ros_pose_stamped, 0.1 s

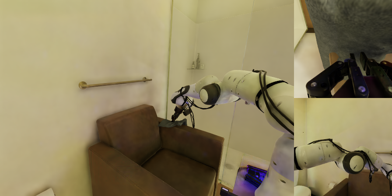R 685 -501 -32, 35 3 -94, -5 100 1, 17. Camera 125 533 440, 64 -74 -21, -75 -66 3
pose: {position: {x: 0.6851, y: -0.5012, z: -0.0320}, orientation: {x: -0.022, y: 0.984, z: 0.010, w: 0.179}}
gripper: {position: 0.0170}

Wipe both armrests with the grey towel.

pose: {position: {x: 0.6683, y: -0.5028, z: -0.0359}, orientation: {x: -0.020, y: 0.986, z: 0.005, w: 0.167}}
gripper: {position: 0.0000}
